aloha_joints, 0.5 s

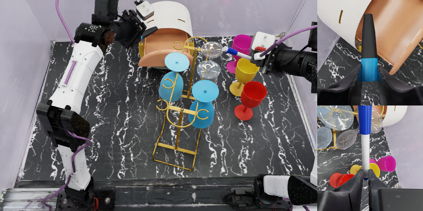R joints -4 74 106 -70 -45 -68, 290 -225 401, 60 65 -46, 76 -31 57, 9. L joints -18 111 123 -47 19 33, 488 111 304, 63 -55 -54, -76 -59 -28, 23. Camera -173 23 951, 51 2 -86, -1 -100 -3
[-0.312, 1.941, 2.151, -0.819, 0.337, 0.573, 0.26, -0.064, 1.287, 1.844, -1.230, -0.777, -1.183, 0.10]

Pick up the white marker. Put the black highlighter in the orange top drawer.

[-0.294, 2.135, 2.403, -0.986, 0.553, 0.794, 0.00, -0.063, 1.287, 1.844, -1.230, -0.777, -1.183, 0.00]
